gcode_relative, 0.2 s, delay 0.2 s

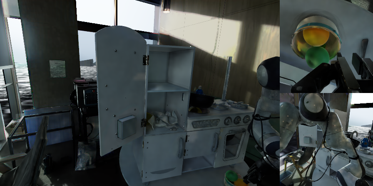R 338 -325 128, 40 19 -90, -43 90 0, 25. Camera 56 496 746, 87 -45 -22, -45 -89 3

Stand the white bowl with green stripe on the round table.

G91 G1 X0.2 Y0.6 Z0.0 A0.0 B0.0 C0.0 S24.8
